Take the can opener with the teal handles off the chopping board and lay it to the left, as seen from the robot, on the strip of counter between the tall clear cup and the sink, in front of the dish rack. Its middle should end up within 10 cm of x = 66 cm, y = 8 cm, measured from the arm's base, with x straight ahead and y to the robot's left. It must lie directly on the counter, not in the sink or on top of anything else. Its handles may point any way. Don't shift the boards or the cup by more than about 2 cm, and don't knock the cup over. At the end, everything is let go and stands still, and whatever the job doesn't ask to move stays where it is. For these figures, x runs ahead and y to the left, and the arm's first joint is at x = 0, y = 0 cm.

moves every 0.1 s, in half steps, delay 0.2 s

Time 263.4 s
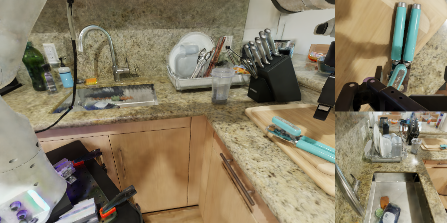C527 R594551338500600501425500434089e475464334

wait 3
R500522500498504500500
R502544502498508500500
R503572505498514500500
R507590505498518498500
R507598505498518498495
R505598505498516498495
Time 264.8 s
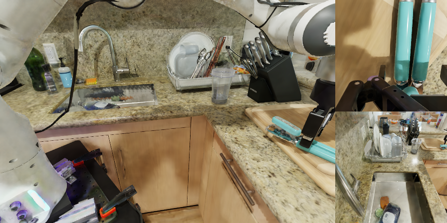C527 R594573339498600500420498440081e480473336

R502512500501506496500
R502506500501506496460
R502502500501504496460
R502502500501504496460
R502502500501504496460
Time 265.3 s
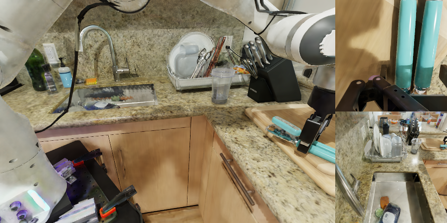C527 R594577339498600500420498440073e481474336

R498502500501504496460
R494504499500504498460
R492504499500502500460
R494504499500502500460
R494504499500502500460
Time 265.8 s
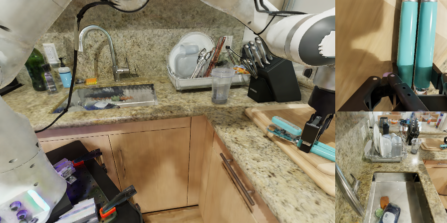C527 R595576339500600500419500441048e481474336

R494504499
R494504499
R494504499
R494504499
R494486499
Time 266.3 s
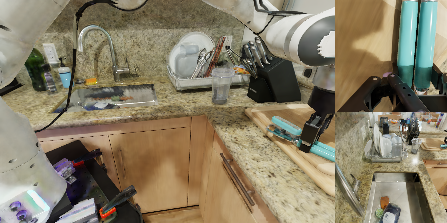C527 R595576339500600501419500442048e481474336

R494468499
R494444499
R496420499
R494400499
R492388499
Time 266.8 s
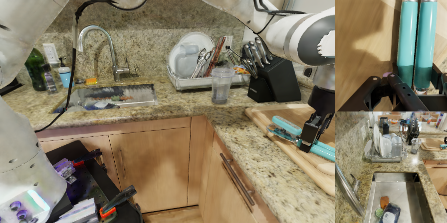C527 R595575339501600501418501443048e480473336

R493410495
R495436493495498503490
R495460489493498503490
R497474490493498503490
R497476490493498503490
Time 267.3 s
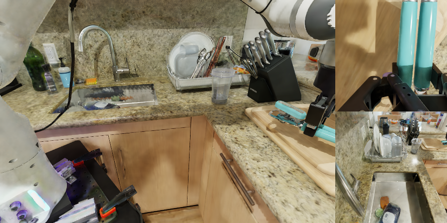C527 R595564340501600503418503443048e477468335

R497476490493498503490
R501476492
R503480494
R503486496
R500494498
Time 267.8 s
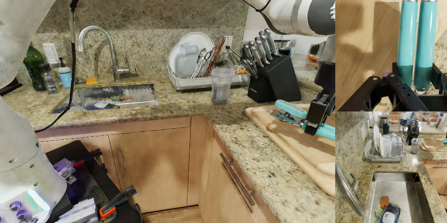C527 R594562339500600501418500442048e477468335

hold
hold
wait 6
R500504498
hold
hold
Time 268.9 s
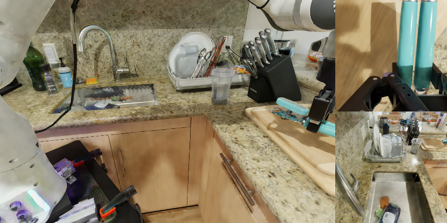C527 R594560339500600500418499442048e477467336

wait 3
R487502520
R470502538
R453502558
R441498570
R433494573
R429490571
R428490568502498498490
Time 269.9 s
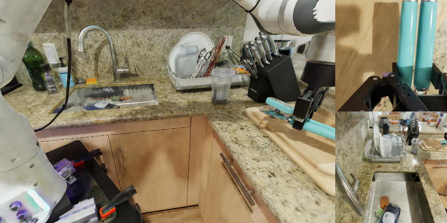C527 R590563347499600499419499442048e474465339

R428490566
R428492565
R430492567
R430494569
R429492571
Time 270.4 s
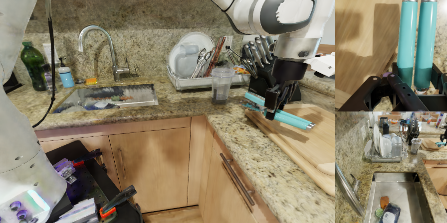C527 R578563361498600499419498441048e467458343

R429492573
R429492571
R431492571
R431492571
R433490571
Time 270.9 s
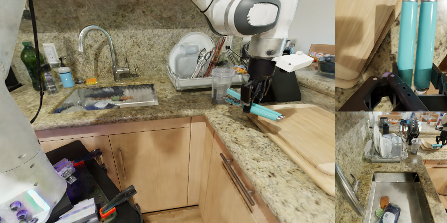C527 R567564375498600499419498441048e460453346

R434490569503498496490
R436490570
R436490570
R436492570
R436492570
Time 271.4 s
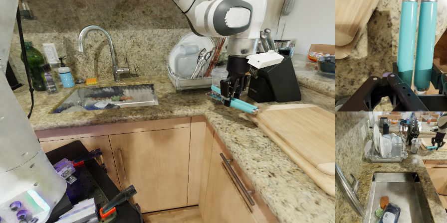C527 R555565388498600499419498441048e455450349

R438492570
R438490570
R439490570
R439490570
R439490570
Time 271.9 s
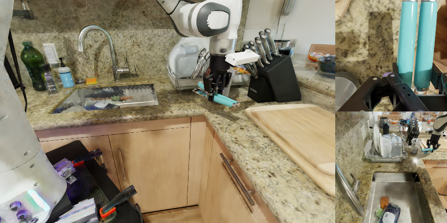C527 R544565402498600499419498441048e450448351

R439492570
R439492570
R439492570
R441490570
R441490570
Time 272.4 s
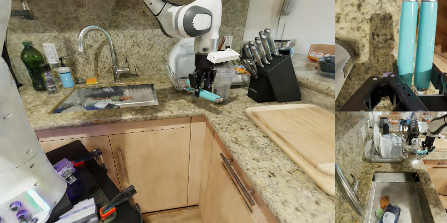C527 R532566416498600499420498441048e446447354

R443490571
R443492571
R445496573
R447500573
R452516570
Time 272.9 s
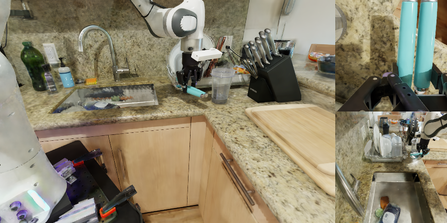C527 R521567429498600499420498441048e443447357

R458532567
R472558557
R481576546
R495582534
R503578525
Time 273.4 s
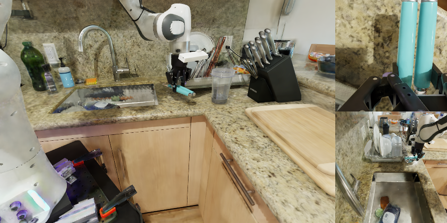C527 R510571440498600499420498441048e441449361

R509560520
R510544518
R510524518
R509512520
R507508519504500499524
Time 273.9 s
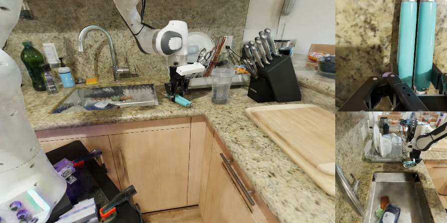C527 R509583441499600498420498441048e443454366

R507508519504498499524
R507508519504498499524
R506510517502500498517
R506510513502500500508
R505510507
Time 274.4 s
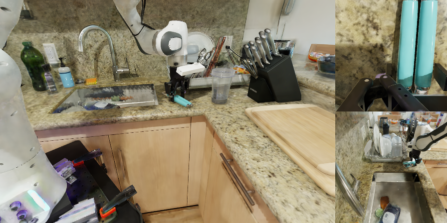C527 R509583442500600499420500440069e443454367

R506506503
R504502501
hold
hold
R496496497
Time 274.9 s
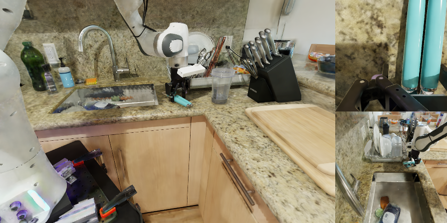C527 R510585443500600500420500441073e444456367

R496498497
R499474496
R499450496
R497418492
R492392485
R490378472498500502511
R490374460498500502511
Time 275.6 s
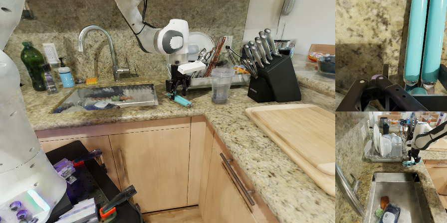C527 R511580445500600501420501440073e444454366

R487386452498502502515
R486402445498502502506
R483438451496502501505
R481466461
R482488469
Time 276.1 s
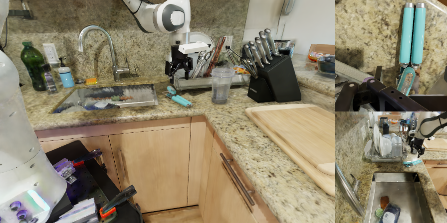C527 R512560442501600502420502440089e440447358

R483498475
R485498478
R487496480
R488494482
R490492486
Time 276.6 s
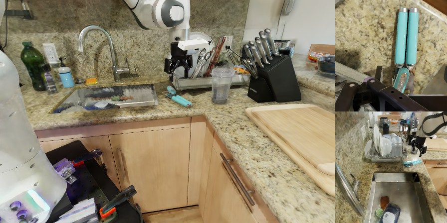C527 R511558439501600501420501440089e438445356

R493492493
R494496497
hold
hold
R504504503
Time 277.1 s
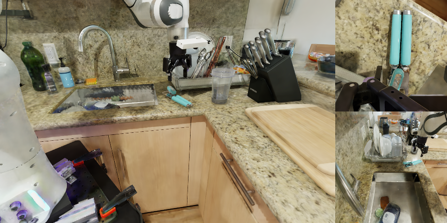C527 R509557437500600500420500440089e437443355

R504502503
R504502503
R503502505
R503502505
R503502505
R503502505
R503502505
R503502505
R503502505
R503502505
R503502505
R503502505
R504502503
R502502502
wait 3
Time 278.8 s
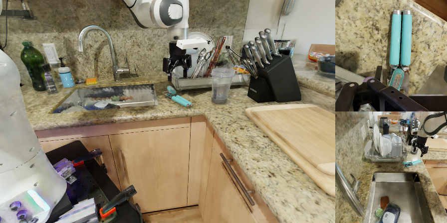C527 R510557437500600500420500440089e437443355

hold
hold
hold
hold
hold
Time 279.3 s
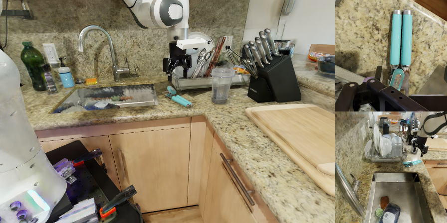C527 R510557438500600500420500440089e437443355

done
